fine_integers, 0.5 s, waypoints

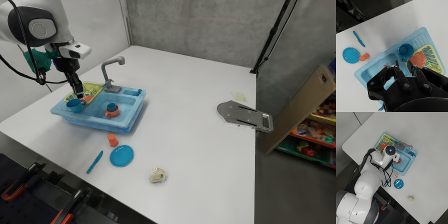R 492 178 192, -9 10 -99, 41 91 6, 33. Camera 203 -357 563, 65 27 -71, 40 -92 1
49227,17812,19195,-6256,-29701,-1205,3269

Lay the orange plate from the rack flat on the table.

58721,28786,15544,-11462,-28348,-2163,3240
